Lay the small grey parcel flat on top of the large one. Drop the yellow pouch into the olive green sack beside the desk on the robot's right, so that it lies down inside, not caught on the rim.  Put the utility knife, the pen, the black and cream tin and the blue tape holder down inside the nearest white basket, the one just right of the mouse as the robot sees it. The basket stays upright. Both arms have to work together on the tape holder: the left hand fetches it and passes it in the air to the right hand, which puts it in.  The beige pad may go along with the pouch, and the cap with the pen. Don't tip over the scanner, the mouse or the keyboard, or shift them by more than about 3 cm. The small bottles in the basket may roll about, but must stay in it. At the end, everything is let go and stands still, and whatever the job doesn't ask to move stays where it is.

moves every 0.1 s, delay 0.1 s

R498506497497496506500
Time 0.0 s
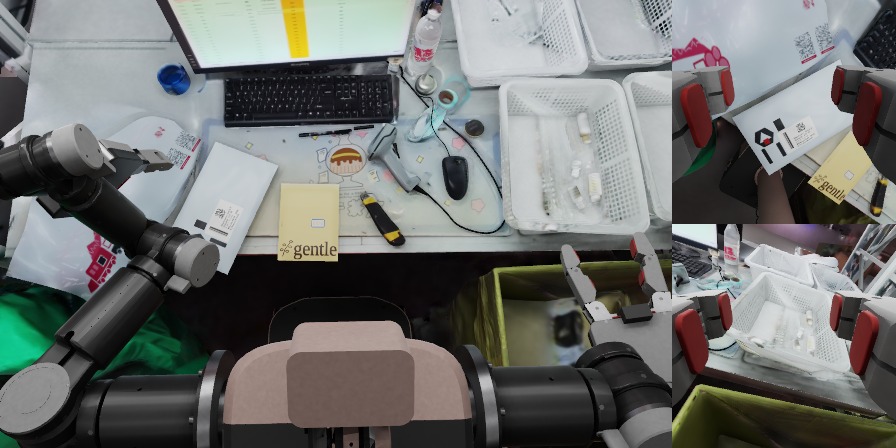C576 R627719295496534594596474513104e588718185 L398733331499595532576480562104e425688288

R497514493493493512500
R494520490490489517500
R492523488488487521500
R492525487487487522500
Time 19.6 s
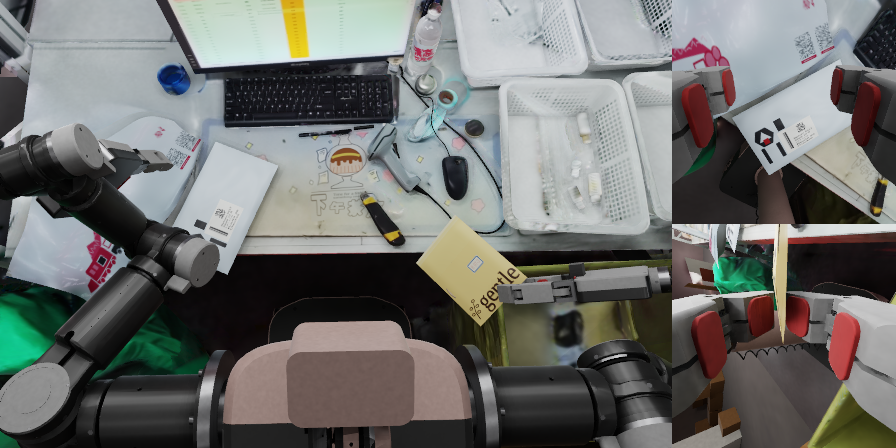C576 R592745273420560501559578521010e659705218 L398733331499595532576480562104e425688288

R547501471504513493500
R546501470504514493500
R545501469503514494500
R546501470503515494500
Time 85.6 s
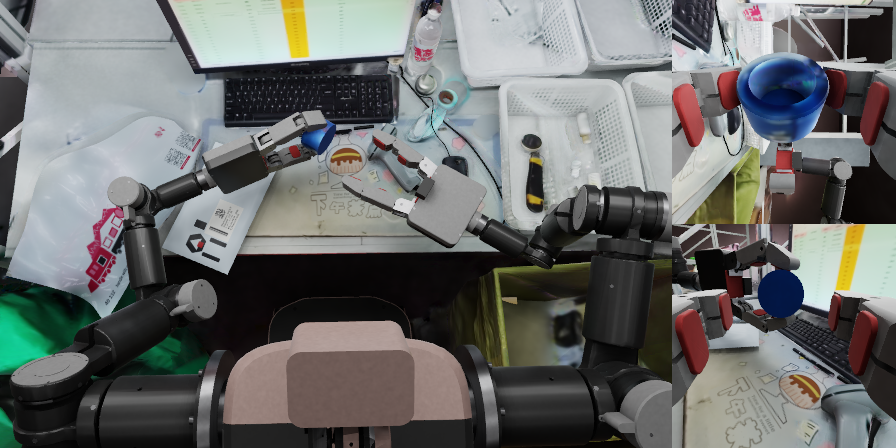C576 R514735346415504553553500585105e601672299 L493736364590500543500400499060e416726263

hold
Re495501500
R485499510e484500499
R470499520
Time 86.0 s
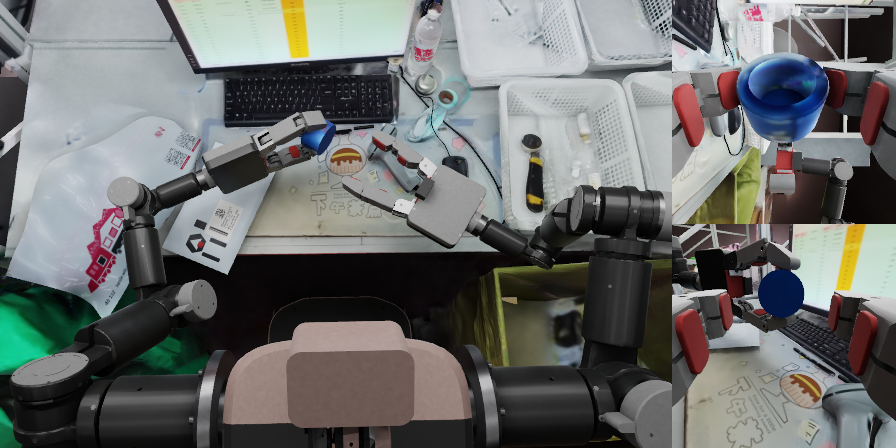C576 R512736347415505553553501585105e598672299 L493737364591500542500400500060e416726263

R467498521
R468498520
R471498517
R474500515
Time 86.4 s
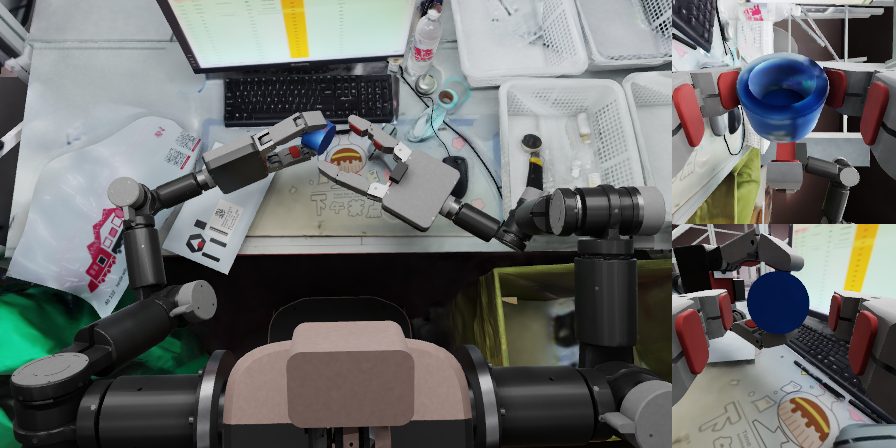C576 R497735357415504553553500585105e587671297 L493737364591500542500400500060e416726263

R478500512e468504493
R481500509e469505492
R486500507
R489499504
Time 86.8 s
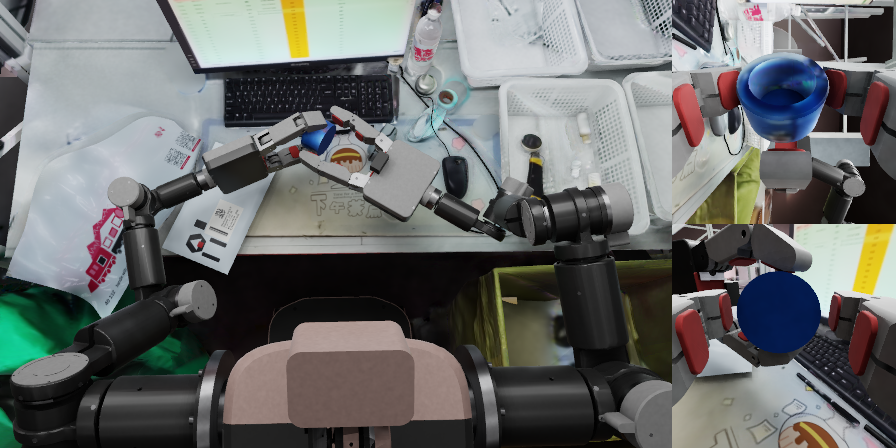C576 R489735361415504553553500585105e579672294 L493737364591500542500400500060e416726263

R495499503501500501460
R498499500501500501460e488503496
R500500500500500500482
R500500499500500500494
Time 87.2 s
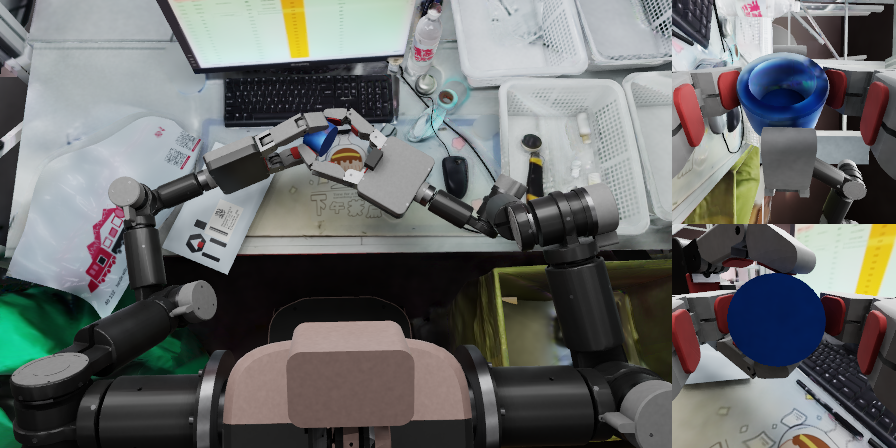C576 R488735361415503553553500585061e576673293 L494737363591500541500400500060e416726263

hold
hold
hold
R500499500500499500506
hold
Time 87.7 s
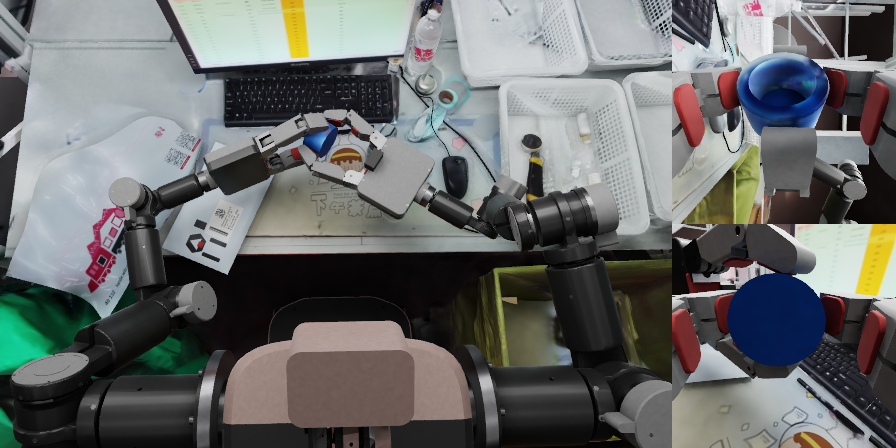C576 R488735361415503552552500585061e576673293 L494737363591500541500400500060e416727263

hold
hold
hold
L500500500500500500540
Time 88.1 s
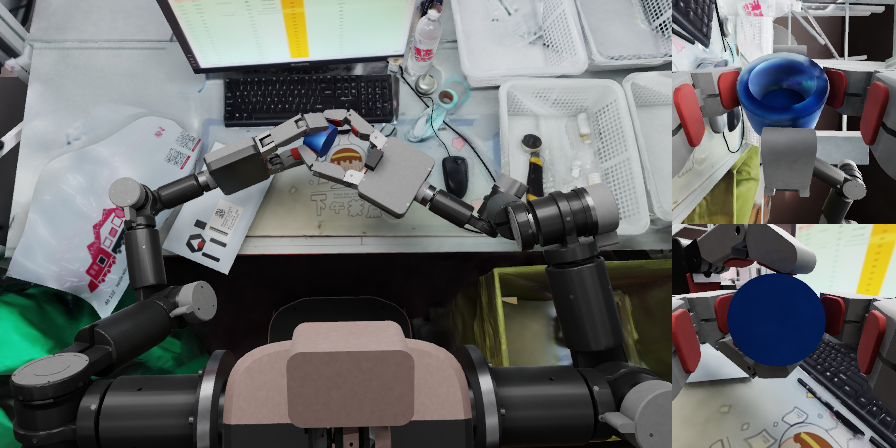C576 R488735361415503552552500585061e576673293 L494737363591500541500400500060e416727263

L501500500500500500540
L500501501500500500535
L500500500500500500514
hold
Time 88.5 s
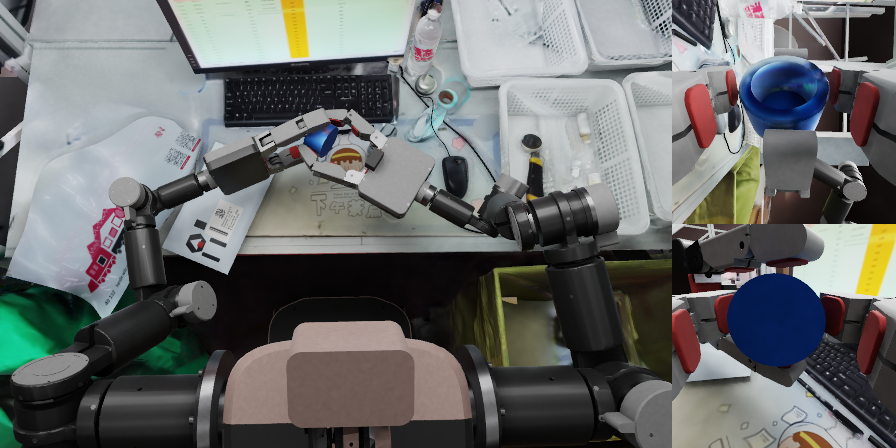C576 R488735361415503552552500585061e576673293 L493737363591500542500400500106e416727263

hold
R517499488 L482500492
R535499477 L463500484
R547500485496504497500 L455503481499498502500
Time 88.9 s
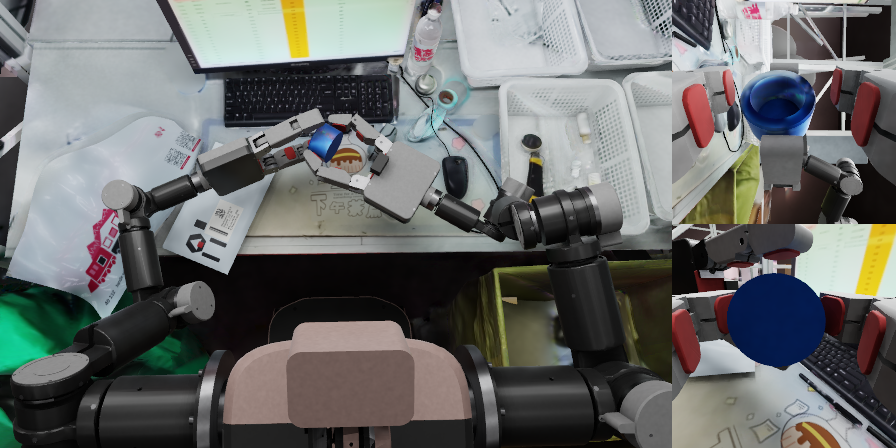C576 R495735356415503552552501585061e579670294 L486737360591500542500400500104e414728260

R554499495494506494500 L453507478498497503500
R555497503493507492500 L454509476497495506500
R555496510492508491500e531453499 L455513476495493508500
R554494512492508491500e535450494 L456513474495493509500
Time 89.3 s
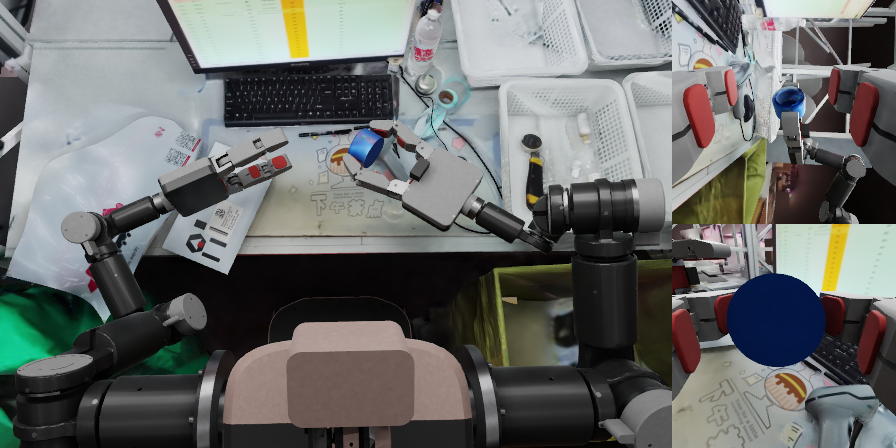C576 R519735356421519559560502580061e587656295 L467740349587509548507400505106e409734251

R554493512492509491500 L456514474495493509500
R554494511491509491500 L455514474495493509496
R554494512492508491500e520455479 L455513474495493509500
R554494513492508491500e523458476 L455513475495492509500e497502487
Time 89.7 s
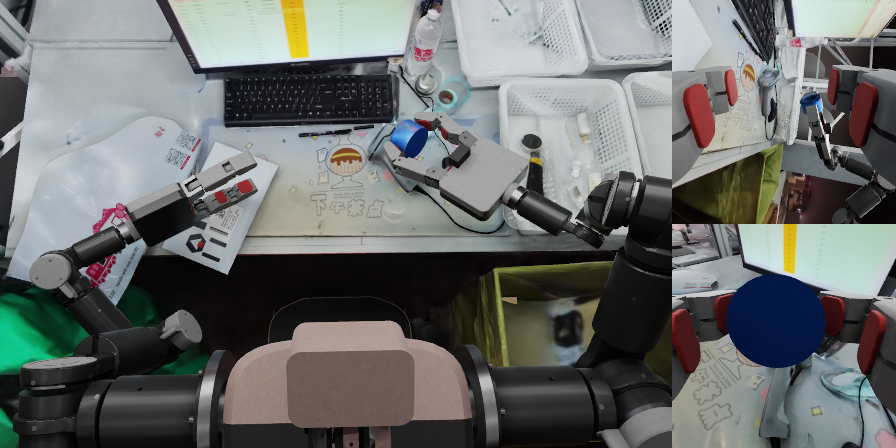C576 R542734362433538564570503571061e596637289 L447746337580524555519403515100e407737241

R554494512491510492500 L455514475495492509500e497501491
R554496510492510492500 L459511479496493508500
R554496511492510493500e507474477 L463510481496494507500
R554499510490511494500e508478478 L481506489497497504500
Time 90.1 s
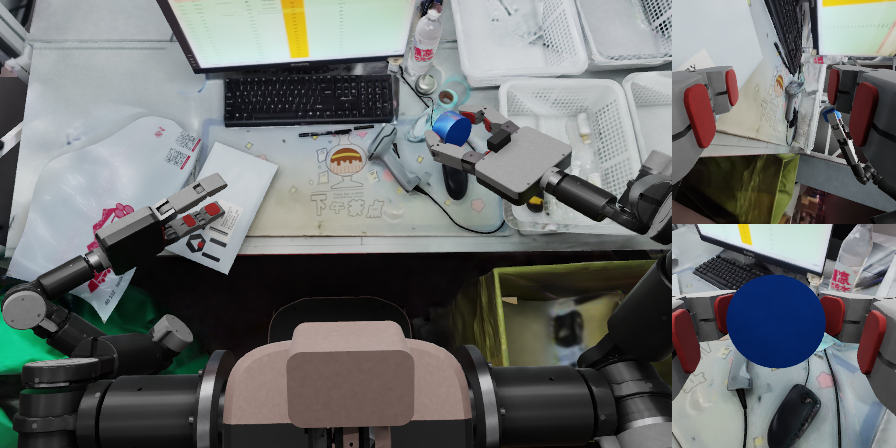C576 R570733367452557566583505556061e599623280 L429751326570538561529408525098e405737237

R553499510490511494500 L495502498e505499506
R552500509490511494500 Le508498509
R553501510490513495500e492495494
R554503509490514495500e495500499
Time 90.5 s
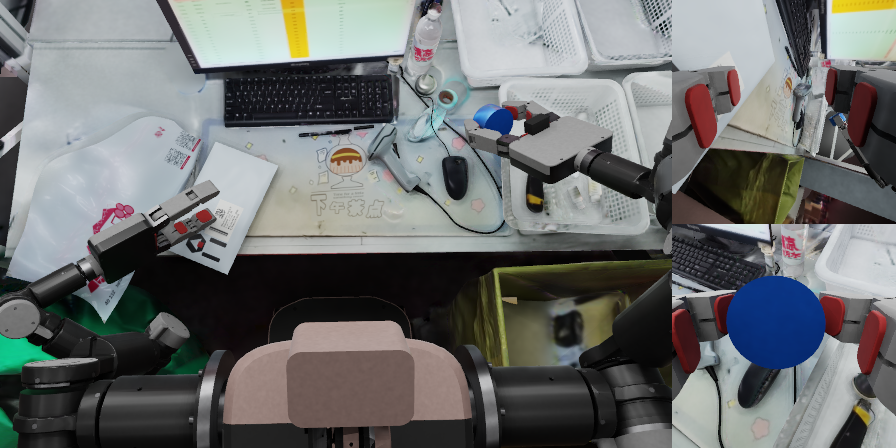C576 R590734371467569564591505541061e597620276 L429752326569539560529408526099e404737237

R554503508490514496500
R553504508489514497500
R554506508489514496500 Le507498508
R555505509489514495500 Le508498510
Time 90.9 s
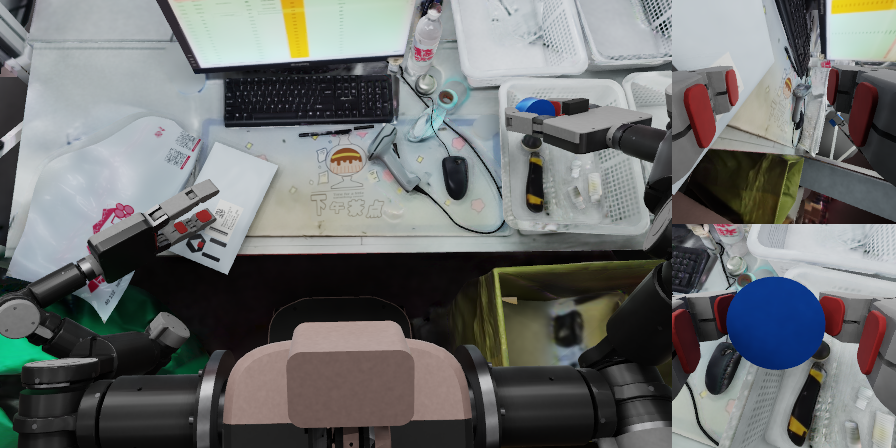C576 R616735377487581556599505515061e594626281 L429752326569539560529408526099e405737238

R555505509489514496500e507525522 L500498501
R551515509490512496500e516530524
R547523511490511497500
R531538509493507498500
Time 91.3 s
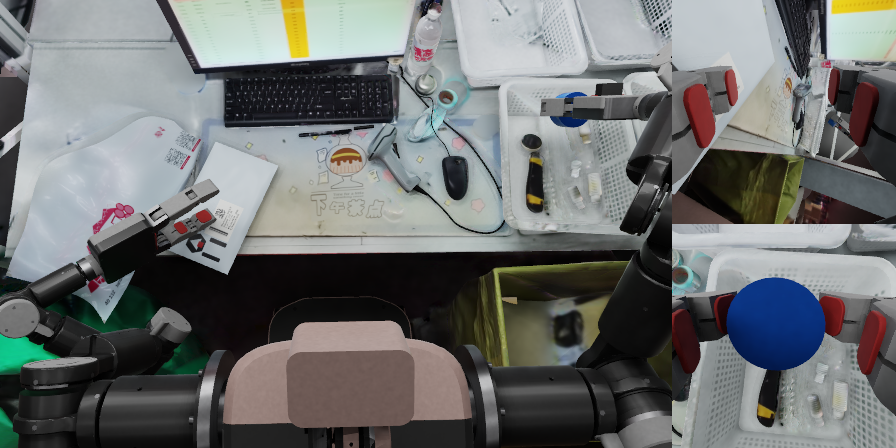C576 R635740381499589546600502498061e597637290 L429752326569539560529408526096e406737240

R519548510496502498500 Le507497510
R509548507496501500500 Le508497511
R506543506 L500499502
R503536505
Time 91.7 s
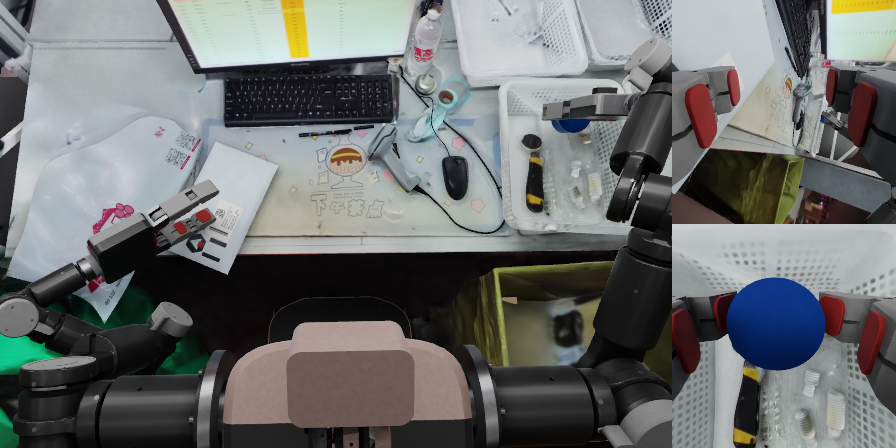C576 R641760385502591541600500496061e602653297 L429752326569539561529408526098e407736242

R501533504
R500525505
R500520503 Le507496510
R500514501 Le508496511
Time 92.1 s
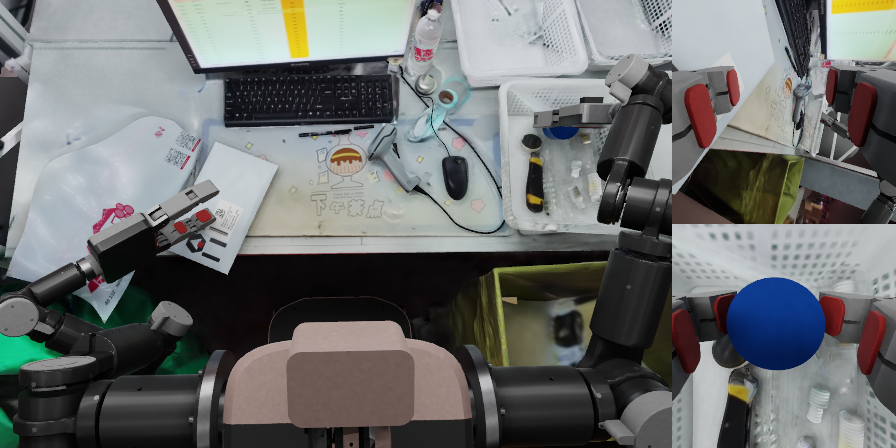C576 R641771387502591541600500496061e604662299 L429752326569539560530408526100e408736243

R500509501 L500498501
R500504501500500500540
R499501499499500500540
R500500500500500500522
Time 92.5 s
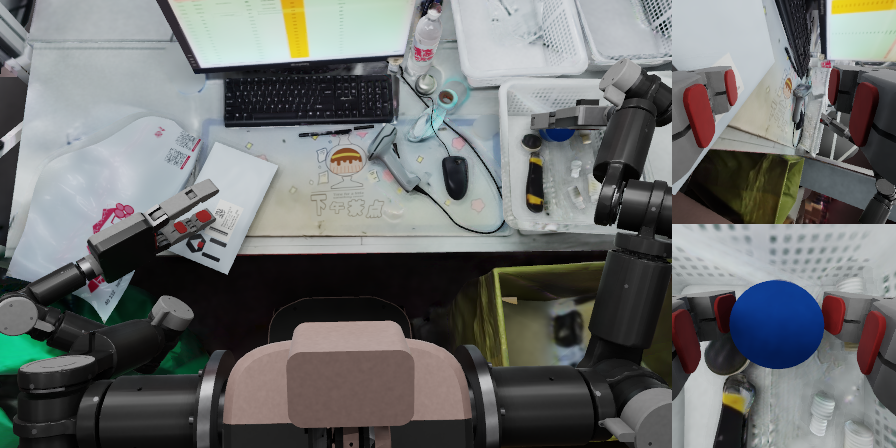C576 R641772388502591541600500495093e605665299 L429752326569539560529408526097e409735245

Le505497506
Le505498505
hold
hold
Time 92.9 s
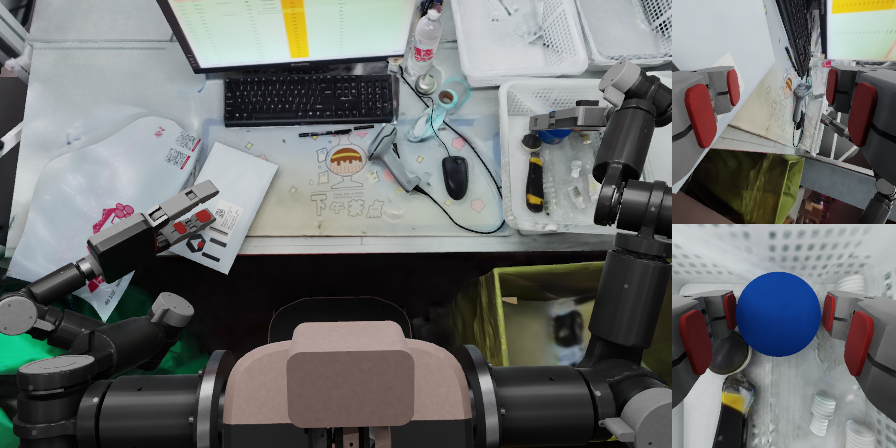C576 R641773387502591541600500495094e605665299 L429752326569539560530408526099e409735246

hold
hold
hold
hold
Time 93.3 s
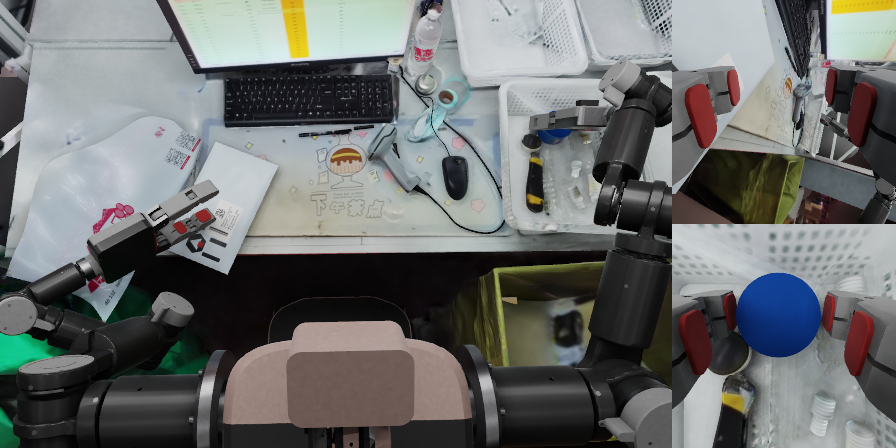C576 R641773387502591541600500495094e605665299 L429752326569539560529408526102e409735246

hold
hold
hold
hold
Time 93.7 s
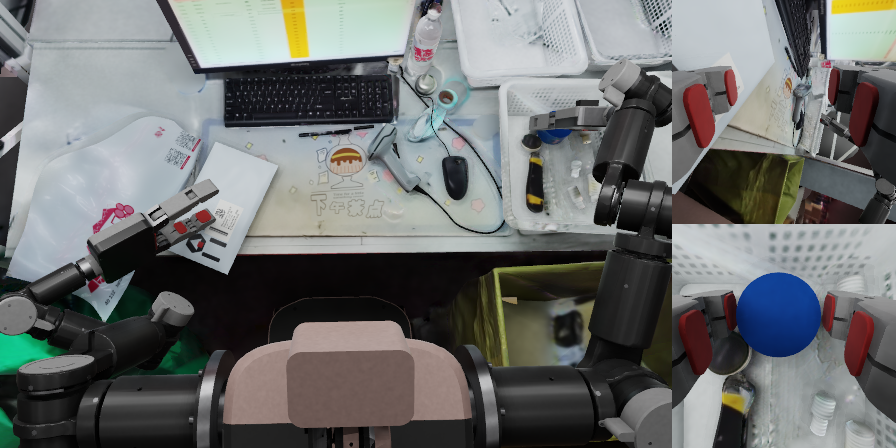C576 R641773387502591541600500495094e605665299 L429752326569539560529408526097e409735246

hold
hold
hold
hold
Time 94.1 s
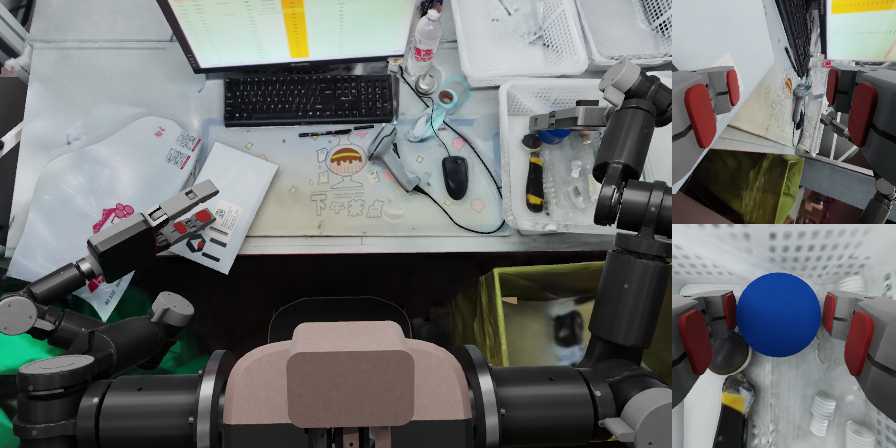C576 R641773387502591541600500495094e605665299 L429752326569539560529408526096e409735246

hold
hold
hold
hold
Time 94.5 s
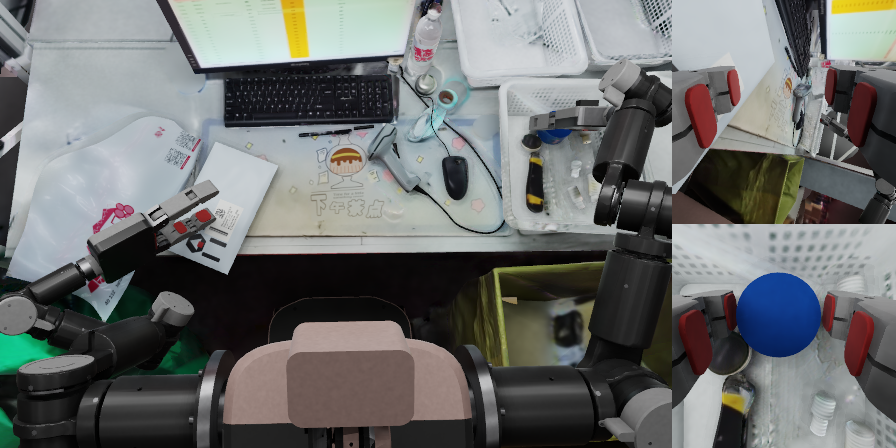C576 R641773387502591541600500495094e605665299 L429752326569539560529408526102e409735246

hold
hold
hold
hold
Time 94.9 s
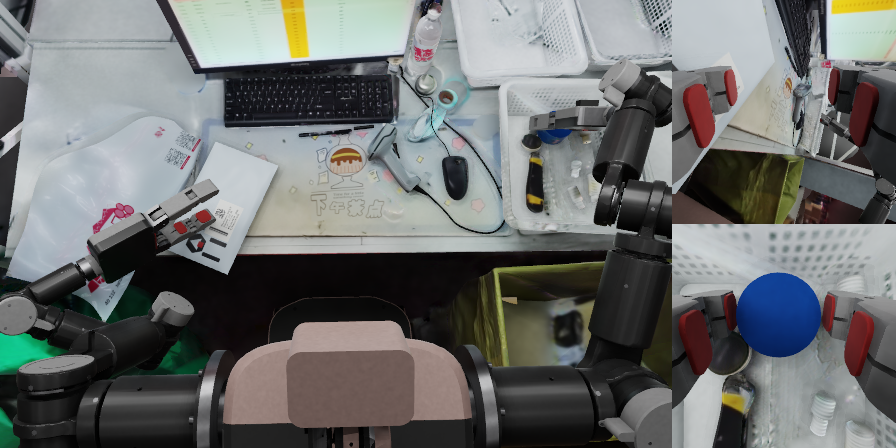C576 R641773387502591541600500495094e605665299 L429752326569539560529408526097e409735246

hold
hold
hold
hold
